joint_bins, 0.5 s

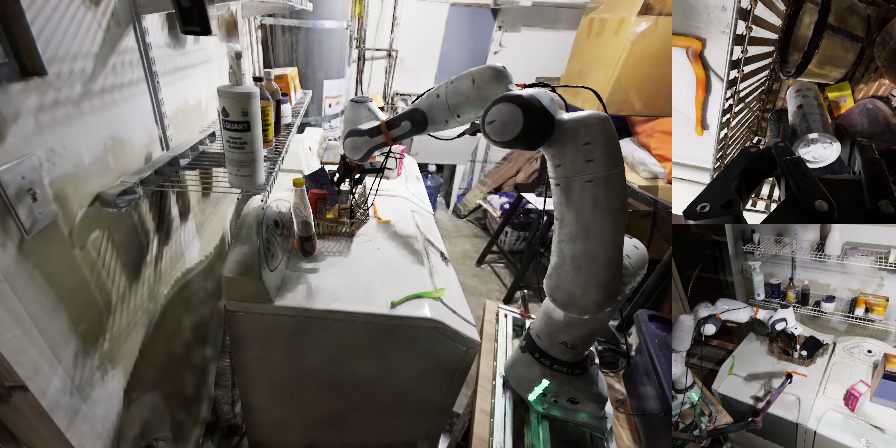R joints -30 28 6 -93 -12 133 34, 665 -319 112, 15 -17 -97, 76 65 1, 41. Camera 265 658 630, 34 -78 -53, -90 -43 6

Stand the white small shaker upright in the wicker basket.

128 133 127 127 128 133 128 3
